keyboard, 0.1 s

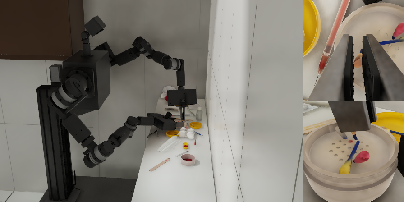R 145 775 1780, 80 26 54, 56 0 -83, 66. L 175 757 1797, 5 95 -31, -99 1 -14, 5. Camera 800, 0 34 94, 100 0 0

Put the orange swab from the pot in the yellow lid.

R> a1 r2 w1 x8 L> a1 r2 w2 x5
